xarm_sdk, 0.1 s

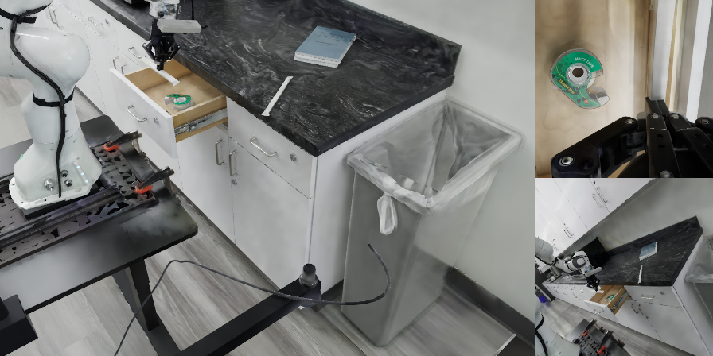R 408 327 8, -26 -6 -96, -96 -5 27, 3. Camera -127 -1060 762, 43 63 -65, 82 -57 0
arm.set_servo_cartesian([407.7, 327.1, 7.7, 164.5, -2.4, -86.2])
arm.set_gripper_position(30)

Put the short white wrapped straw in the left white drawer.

arm.set_servo_cartesian([410.5, 333.4, -63.2, 164.0, -0.1, -86.0])
arm.set_gripper_position(3)
